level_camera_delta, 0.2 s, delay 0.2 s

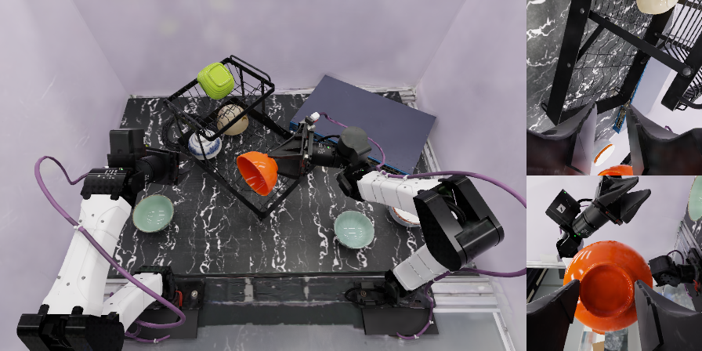R 9 585 394, -99 -5 15, -5 100 -3, 52. L -216 624 410, 14 73 67, 15 -69 71, 29. Camera 850, -2 86 51, 100 2 0

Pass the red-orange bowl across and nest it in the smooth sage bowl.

R502497497501500501489 L553460481526525501501
